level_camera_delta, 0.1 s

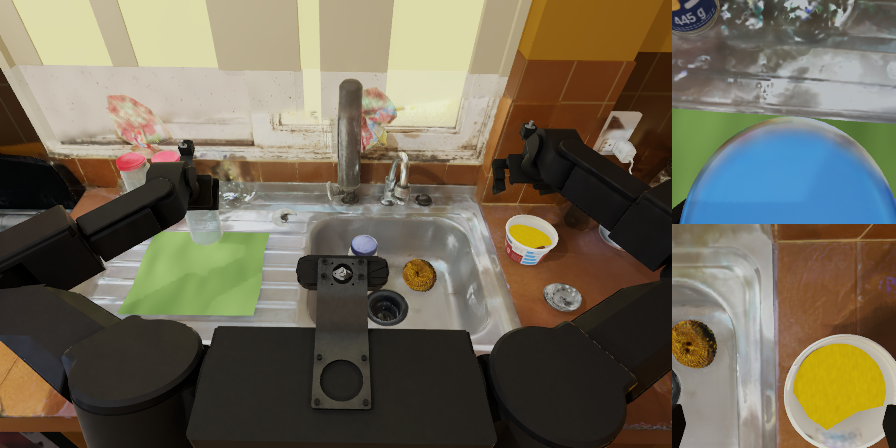R 403 570 711, 2 92 38, 100 -1 -3, 99. L -299 598 695, -3 83 56, 100 0 6, 70. Camera 907, 0 69 73, 100 -1 0

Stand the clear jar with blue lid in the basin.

R500500500500500500501 L540504486499512500488
